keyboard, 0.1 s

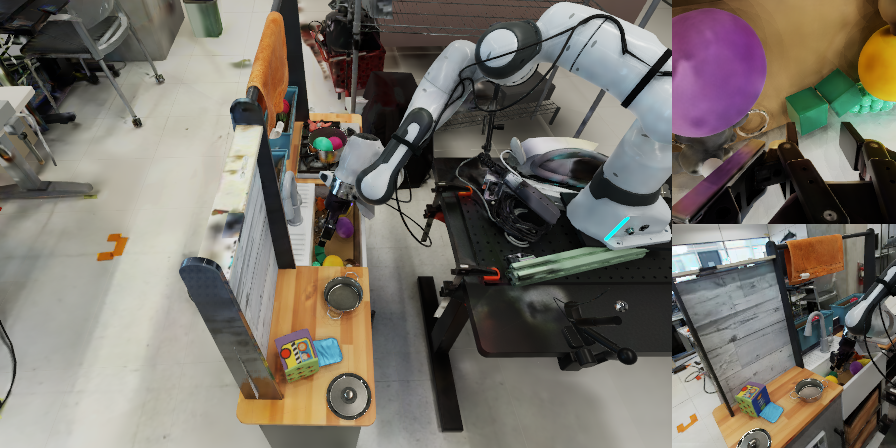R -26 939 726, -33 89 -32, -9 -37 -92, 40. Camera 895, 1 77 64, 100 -1 0

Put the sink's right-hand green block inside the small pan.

> f1
